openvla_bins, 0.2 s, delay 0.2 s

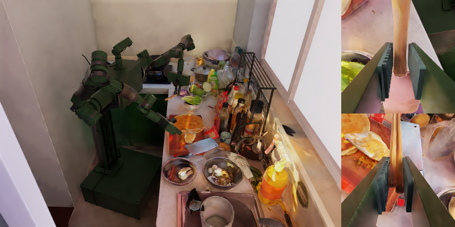R 45 105 1430, 66 45 60, 47 38 -80, 14. L 48 -145 1849, -10 92 39, -86 -28 43, 17. Camera 1052, 0 -83 -56

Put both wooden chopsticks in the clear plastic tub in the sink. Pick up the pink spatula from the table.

133 128 87 105 109 120 0 134 139 85 106 119 135 0
